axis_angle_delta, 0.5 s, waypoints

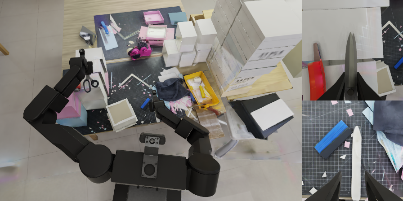R 477 7 79, 36 12 -93, 30 -95 -1, 38. L 528 426 362, 35 7 -93, 21 -98 0, 18. Camera -84 -2 1266, 45 3 -89, 10 -99 2

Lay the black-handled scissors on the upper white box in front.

right position: 0.7 -0.7 -2.2; rotation: -0.54 -0.28 -0.79 1.3; gripper: 3.9
left position: -0.3 0.4 -0.6; rotation: 0.19 0.58 0.80 0.8; gripper: 0.4
